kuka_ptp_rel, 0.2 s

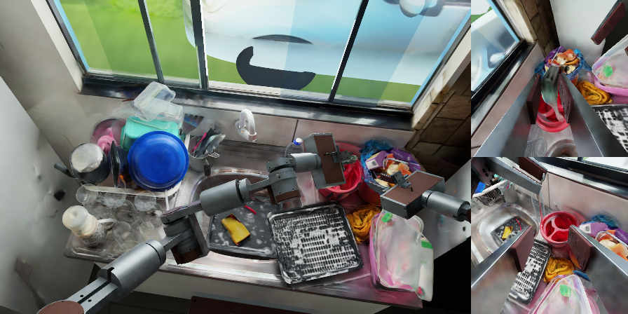R joints -39 32 58 -115 81 68 3, 548 -311 299, 55 54 -63, 67 -74 -5, 41. L joints -141 -113 150 -71 -21 54 4, 612 -223 308, 46 -74 -48, -89 -34 -31, 20. Camera -7 43 1299, 50 7 -86, 14 -99 0

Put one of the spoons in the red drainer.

R: PTP_REL {A1 0.46, A2 -4.02, A3 1.28, A4 -1.41, A5 1.74, A6 0.37, A7 0.08}
R: GRIP(41.9)
L: PTP_REL {A1 -3.04, A2 -0.91, A3 2.71, A4 8.05, A5 -7.11, A6 -10.23, A7 2.56}
L: GRIP(8.3)
